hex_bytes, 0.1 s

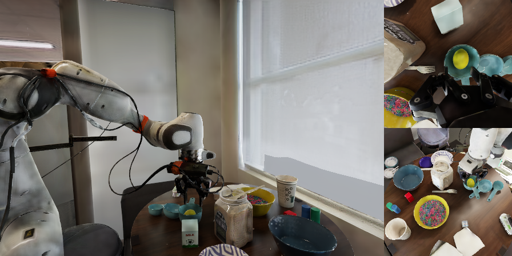R -2 341 698, 1 100 1, -94 1 34, 59. Camera 416, 0 7 100, 100 2 0

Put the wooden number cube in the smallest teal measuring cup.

7417D37F980080080056D
